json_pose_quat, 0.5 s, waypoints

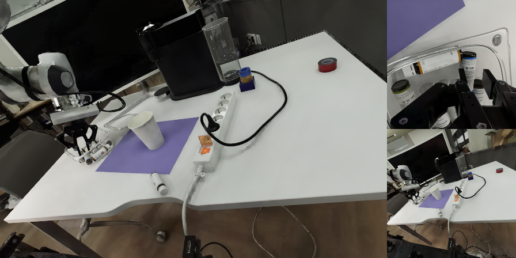R 496 263 50, -29 20 -93, -71 61 35, 28. Camera 48 -428 376, 75 39 -53, 20 -90 -38
{"arm": {"position": [0.496, 0.263, 0.050], "rotation": [0.091, 0.415, -0.892, -0.157], "gripper": 0.028}}

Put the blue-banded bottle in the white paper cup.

{"arm": {"position": [0.491, 0.271, 0.019], "rotation": [0.086, 0.410, -0.896, -0.147]}}
